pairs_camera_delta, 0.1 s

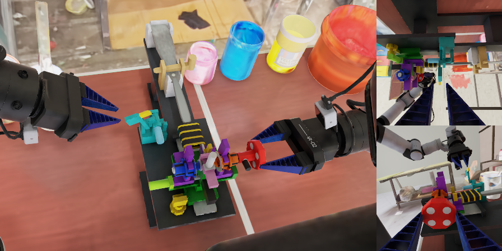R 136 54 726, -94 16 -29, -31 -71 63, 56. L -138 -19 693, 69 21 70, -24 -84 49, 24. Camera 856, 14 -53 -83

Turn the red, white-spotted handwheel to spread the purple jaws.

R: position x=+0 y=+0 z=+3 rotation rx=+0.0 ry=+0.5 rz=-0.2 grip=+15 | L: position x=+0 y=+0 z=+0 rotation rx=-0.1 ry=+0.1 rz=+0.0 grip=-1
